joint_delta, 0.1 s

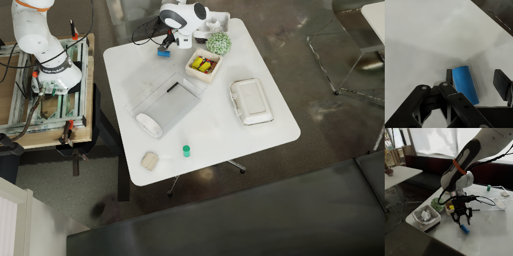R joints 13 35 -6 -113 27 116 21, 457 140 69, -50 30 -81, 54 84 -2, 56. Camera 497 -901 1200, 4 45 -89, 99 -12 -2

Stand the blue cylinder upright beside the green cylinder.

R481590509629446381447501
